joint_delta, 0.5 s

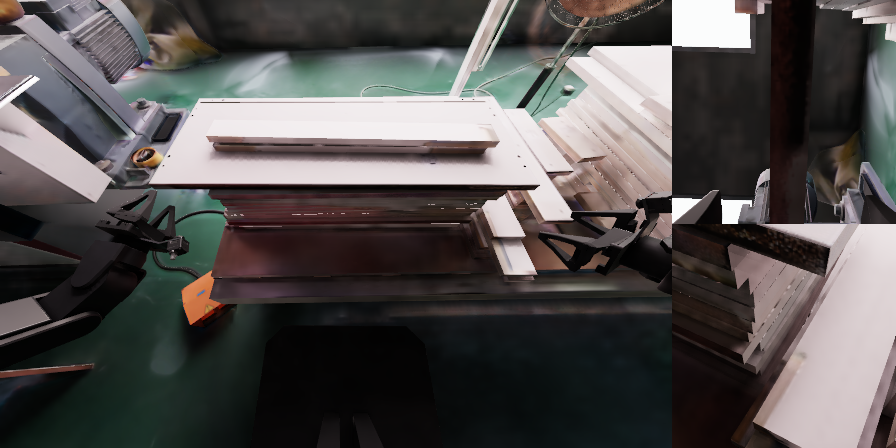R joints -59 93 106 -104 -69 8 -17, 436 -424 212, 77 41 -49, 47 -88 1, 98. L joints 8 -75 -63 97 -33 49 -24, 487 403 224, 99 -14 1, 0 0 -100, 52. Torso joints 120. Base. Camera 222 26 588, 51 1 -86, 1 -100 -1

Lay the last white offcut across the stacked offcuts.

R536461547429392266451501 L500500500500500500500501 B500500500
